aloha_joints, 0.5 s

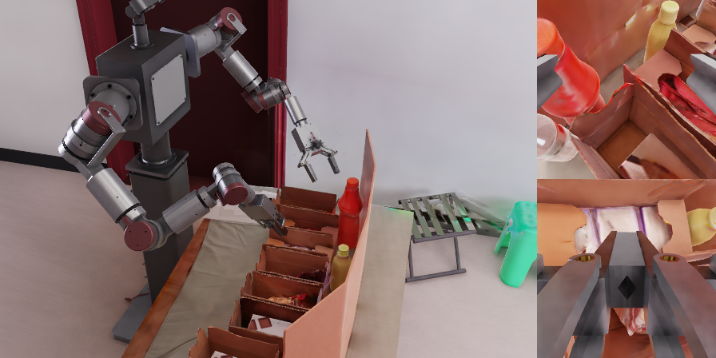R joints 141 -64 -113 -83 53 87 -49, 475 -163 246, 34 44 -83, 94 -9 34, 0. L joints 45 82 -41 -89 -15 65 -34, 549 94 302, 60 -47 -65, -61 -79 1, 82. Camera 903 -1478 1393, -28 78 -56, 94 34 0
[0.791, 1.438, -0.724, -1.546, -0.266, 1.141, -0.588, 1.00, 2.469, -1.120, -1.970, -1.451, 0.927, 1.522, -0.862, 0.00]

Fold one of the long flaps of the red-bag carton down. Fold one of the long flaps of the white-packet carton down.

[0.735, 1.438, -0.669, -1.467, -0.310, 1.125, -0.483, 0.36, 2.464, -1.127, -1.973, -1.461, 0.926, 1.517, -0.861, 0.00]
